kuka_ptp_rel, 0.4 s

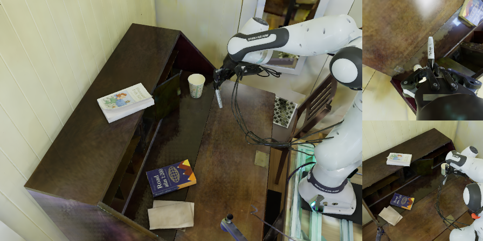R joints -46 3 10 -127 31 140 -16, 507 -301 196, 38 13 -92, 60 72 34, 22. Camera 378 709 1137, 18 -61 -77, -96 -29 0

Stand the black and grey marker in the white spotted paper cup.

PTP_REL {A1 1.75, A2 4.49, A3 0.00, A4 4.47, A5 -3.73, A6 8.99, A7 -1.37}
GRIP(0.0)
